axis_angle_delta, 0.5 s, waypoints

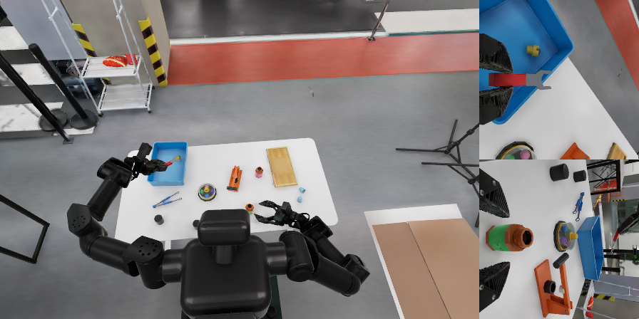R 353 -160 67, 47 81 -36, 86 -50 -1, 59. L 590 320 175, 49 -48 -72, -70 -72 1, 17. Camera -188 -29 1405, 54 -4 -84, -6 -100 1

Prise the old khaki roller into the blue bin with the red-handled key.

right position: -0.3 -0.3 0.4; rotation: -0.64 -0.31 -0.70 0.3
left position: -12.2 -7.2 -1.5; rotation: -0.22 -0.18 -0.96 17.1; gripper: 0.0
